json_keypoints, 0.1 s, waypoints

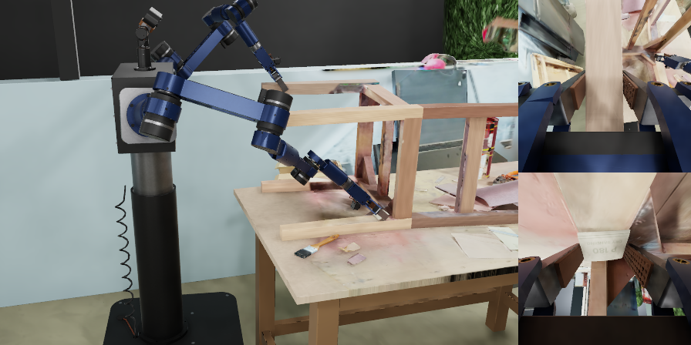R 740 -176 57, 74 6 -67, -8 100 0, 54. L 458 214 426, 57 0 -82, 0 -100 0, 41. Base. Camera 97 -1853 842, 12 93 -34, 99 -13 0
{"right": {"points": [650.7, -183.8, 137.2, 743.1, -212.9, 57.3, 736.8, -139.2, 57.5]}, "left": {"points": [389.7, 213.6, 524.5, 458.5, 183.3, 426.1, 458.4, 244.1, 426.1]}, "base": [0.0, 0.0, 0.000]}

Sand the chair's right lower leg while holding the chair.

{"right": {"points": [649.9, -183.6, 137.9, 742.1, -210.8, 57.9, 736.0, -140.6, 58.0]}, "left": {"points": [389.3, 213.7, 523.1, 458.6, 191.5, 425.2, 458.5, 235.3, 425.0]}, "base": [-0.2, -0.2, 0.000]}
